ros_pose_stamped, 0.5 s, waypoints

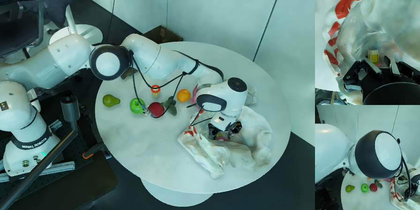R 718 -275 37, 4 -2 -100, 91 -42 4, 64. Camera 172 -672 999, 30 56 -77, 88 -47 0
pose: {position: {x: 0.7175, y: -0.2745, z: 0.0368}, orientation: {x: 0.843, y: 0.537, z: 0.012, w: 0.018}}
gripper: {position: 0.0642}

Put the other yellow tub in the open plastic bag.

pose: {position: {x: 0.6870, y: -0.2061, z: 0.1247}, orientation: {x: 0.781, y: 0.624, z: 0.005, w: 0.005}}
gripper: {position: 0.0785}
